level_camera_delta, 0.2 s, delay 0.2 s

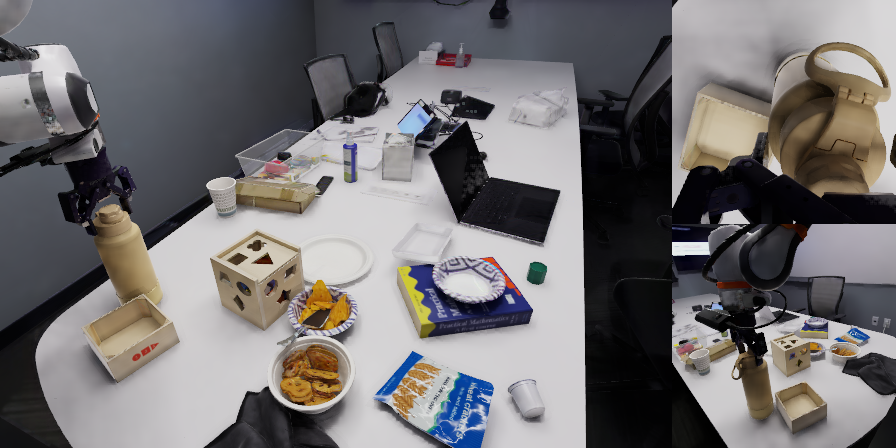R -489 424 703, 0 100 -1, 37 1 93, 87. Camera 641, -2 53 85, 100 4 0

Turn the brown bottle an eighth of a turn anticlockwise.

R502498498500500500460
